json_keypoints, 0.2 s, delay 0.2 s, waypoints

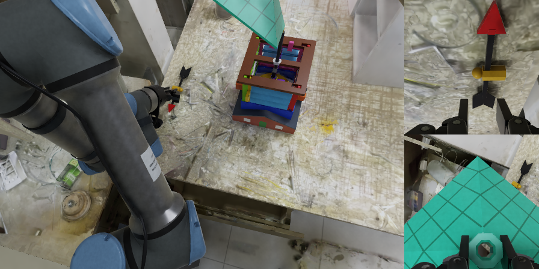R 579 33 566, 0 72 -69, 35 -65 -68, 27. L 556 340 87, 67 -7 -74, 10 99 0, 26. Camera 91 7 885, 36 21 -91, 23 -96 -13
{"right": {"points": [579.1, -53.5, 648.4, 571.2, 48.7, 581.6, 587.7, 18.0, 549.5]}, "left": {"points": [474.9, 348.7, 175.7, 558.1, 363.3, 87.3, 553.3, 317.5, 87.3]}}

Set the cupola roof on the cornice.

{"right": {"points": [584.4, -56.3, 658.6, 580.8, 31.9, 576.7, 590.4, 18.9, 564.8]}, "left": {"points": [474.4, 352.4, 149.7, 561.0, 372.3, 65.8, 556.7, 326.3, 63.2]}}
